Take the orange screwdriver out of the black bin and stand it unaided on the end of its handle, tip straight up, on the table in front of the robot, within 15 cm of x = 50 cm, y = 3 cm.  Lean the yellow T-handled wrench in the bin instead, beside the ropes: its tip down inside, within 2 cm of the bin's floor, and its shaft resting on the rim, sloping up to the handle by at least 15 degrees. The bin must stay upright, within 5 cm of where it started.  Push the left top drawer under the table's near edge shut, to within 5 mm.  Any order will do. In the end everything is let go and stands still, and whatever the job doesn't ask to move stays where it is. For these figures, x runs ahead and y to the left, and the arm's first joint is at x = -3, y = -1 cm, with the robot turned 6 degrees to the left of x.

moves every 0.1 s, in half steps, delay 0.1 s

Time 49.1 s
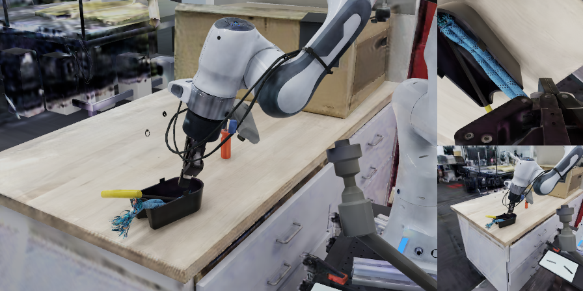C523 R485625487470595511507513401000e606509501

R566516473519526507500
R568518473521530508500
R556512482519524507500
R559520474521526508500
R559528474521528508500
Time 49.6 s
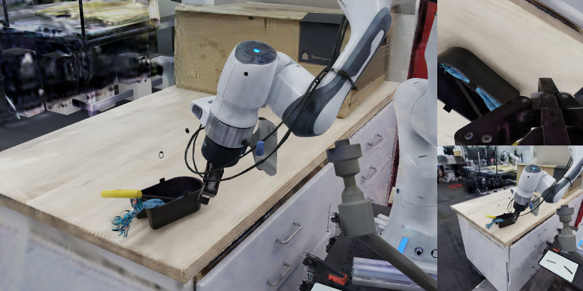C523 R496631480474593526486523404000e608509498

R548526480519524507500
R545544476519522505500
R539560474519524505500
R535566474517522505500
R523580472516520503500
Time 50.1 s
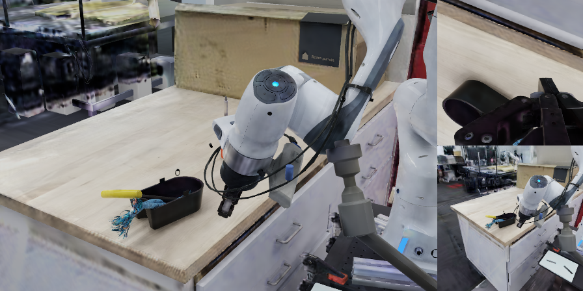C523 R506637477478588542467534412000e605510495

R510586475514518502500
R504594478514518502500
R497574481511510504500
R495578483509508504500
R493582484509506504500
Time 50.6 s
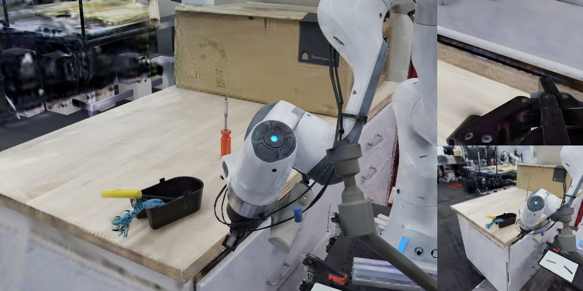C523 R511652474485585551454540421000e591514492

R494584487509506504500
R492592488508502503500
R490596490506498503500
R480586496504496503500
R474576499502494502500
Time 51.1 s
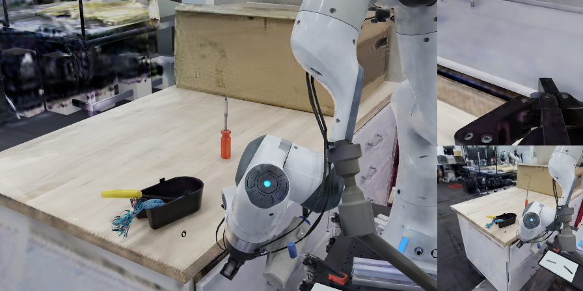C523 R511667474489583555449543425000e577521489

R467552500499492504500
R465532500499492504500
R467516500499492504500
R470506499499490504500
R472504499499490504500
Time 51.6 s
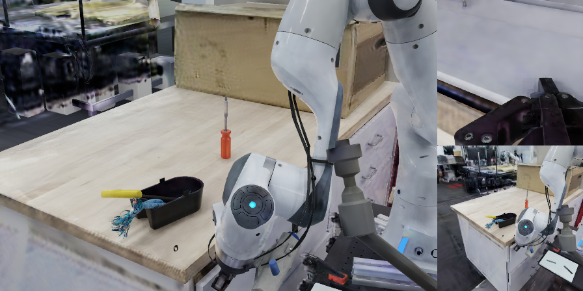C523 R507675477490582556448544427000e569526488

R469502505499490504500
R464502506499488504500
R460502509499488504500
R460502509499488504500
R462502509500488502500
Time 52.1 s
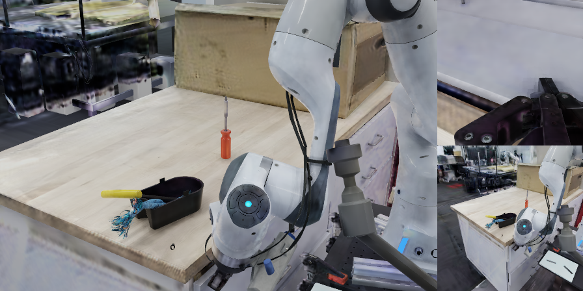C523 R506675478490582556447543427000e568527488

R462502507500488502500
R464502506500486502500
R464502506500486502500
R466502506500486502500
R469502505498488502500
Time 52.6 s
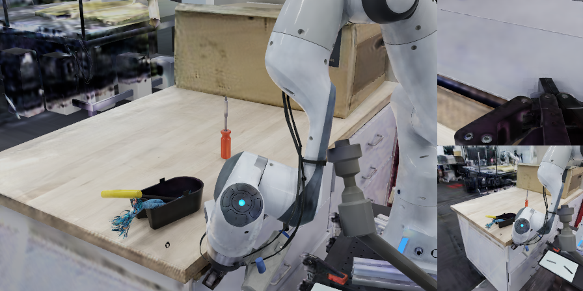C523 R503675479490582557447543427000e567527488

R471502501498488502500
R474502499498488502500
R476502500500486502500
R478502498500486502500
R478502498500486502500
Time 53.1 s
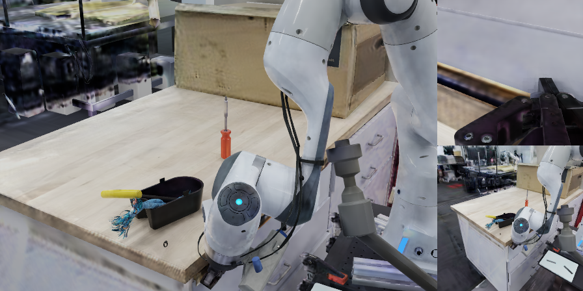C523 R502675480489582556447543427000e567528489

R478500500500488502500
R480500500500490502500
R480500500500490502500
R479498502500492502500
R481498503500494502500
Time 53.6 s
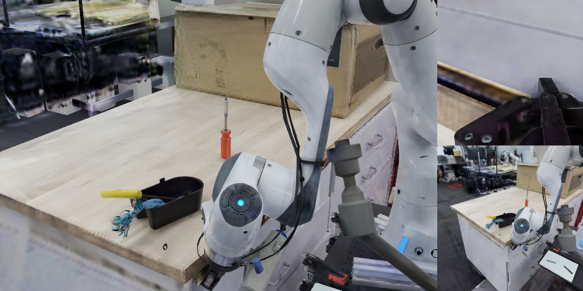C523 R502676479488582556449543425000e567528489

R481496505499494504500
R481496505499494504500
R481496505499494504500
R483496505
R482496507
R482496507
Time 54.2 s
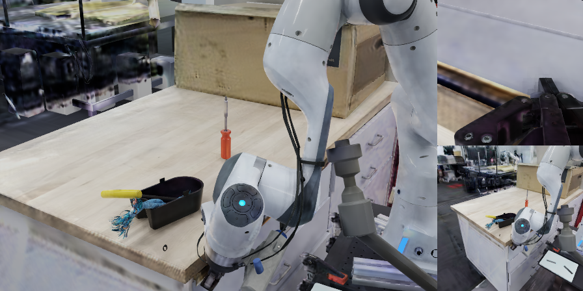C523 R501676479487582555451543424000e567528488

R482496507
R484496507
R498494498
R512492490
R526484480
R540478471
R546450470
R552422471
R554394481502502502540
R559378488502504500540
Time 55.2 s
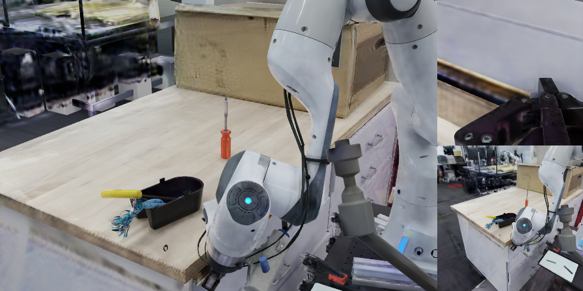C523 R501672475485583554452542423002e570526488

R560362494502504498540
R562356497503502496540
R561354499503502496540
R561356499501502496540
R557398502501502496535
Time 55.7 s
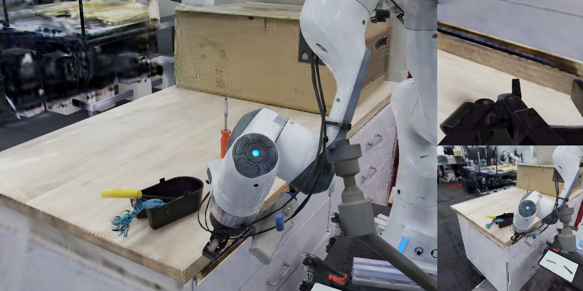C523 R503648472484582555451542424061e585516490

R554442504501502496522
R552480503499502496509
R551502501499502494500
R547508498499504494500
R543504496497504493500
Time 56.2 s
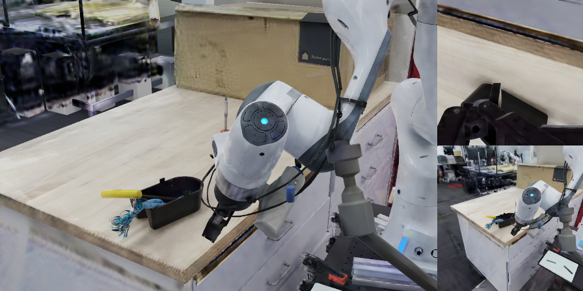C523 R505638473483581556451542424089e595513491

R537500496
R525494498
R514490500
R506490501
R502494500
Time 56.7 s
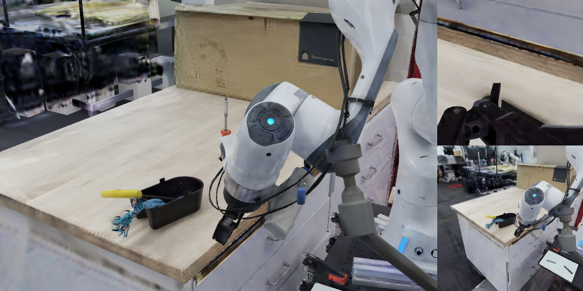C523 R510639473486582555451542424089e597512492

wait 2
R498504498
R498504498
R498504498
R498504500
R498504500
R498504500
R498504500
R498504500
R498504500
R498504500
R498504500
R498504500
R498504498
R496504497
R496502497
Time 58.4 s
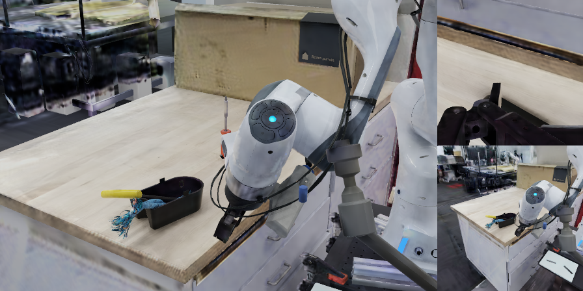C523 R510638473486582555451543424089e598512492

R496500497
R494498497
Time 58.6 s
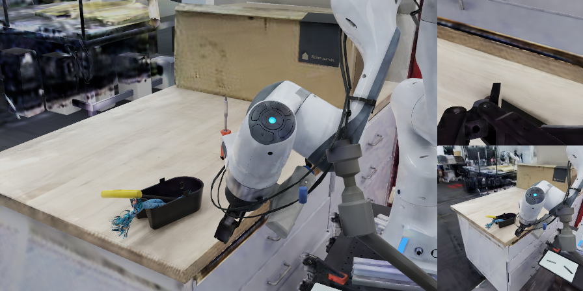C523 R511639473486582555451543424089e598512492

done
